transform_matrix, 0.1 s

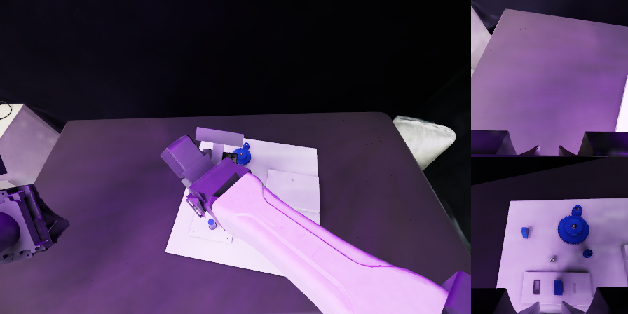R 425 23 78, 65 -11 -75, -24 -97 -6, 27. L 318 314 181, 65 9 -75, 14 -99 0, 23. Camera 210 -1 554, 52 -5 -85, -9 -100 0
right matrix: 0.725 -0.237 0.647 0.425 -0.219 -0.969 -0.110 0.023 0.653 -0.062 -0.755 0.078; gripper: 0.027
left matrix: 0.745 0.143 0.651 0.318 0.109 -0.990 0.092 0.314 0.658 0.003 -0.753 0.181; gripper: 0.023

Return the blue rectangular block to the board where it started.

right matrix: 0.751 -0.264 0.606 0.415 -0.207 -0.965 -0.164 0.016 0.628 -0.003 -0.779 0.062; gripper: 0.028
left gripper: 0.025
